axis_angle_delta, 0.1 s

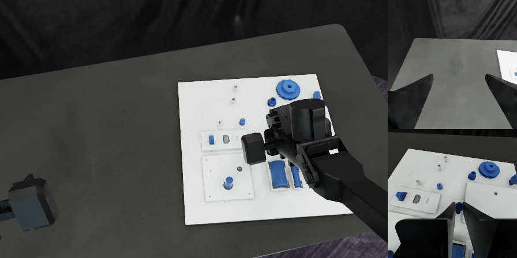R 433 -257 77, 69 -1 -73, 0 -100 1, 9. L 357 241 291, 77 -2 -64, -1 -100 2, 86. Camera 152 -6 749, 44 -10 -89, -25 -97 -1

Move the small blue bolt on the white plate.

right position: -2.6 5.4 -0.4; rotation: -0.01 0.63 0.78 8.8; gripper: 0.4
left position: 0.0 0.0 0.0
